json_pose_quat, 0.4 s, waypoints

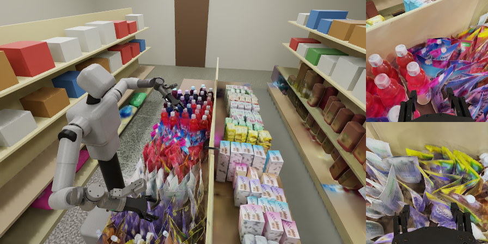R 469 -437 238, 76 31 -57, 37 -93 -1, 72. L 445 305 292, 74 -48 -47, -54 -84 0, 54. Camera 657 -879 974, -13 82 -55, 99 16 0
{"right": {"position": [0.469, -0.437, 0.238], "rotation": [0.093, -0.870, -0.164, -0.455], "gripper": 0.072}, "left": {"position": [0.445, 0.305, 0.292], "rotation": [0.145, 0.823, -0.243, 0.493], "gripper": 0.054}}

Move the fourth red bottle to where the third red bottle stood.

{"left": {"position": [0.527, 0.301, 0.285], "rotation": [0.145, 0.826, -0.246, 0.486], "gripper": 0.055}}
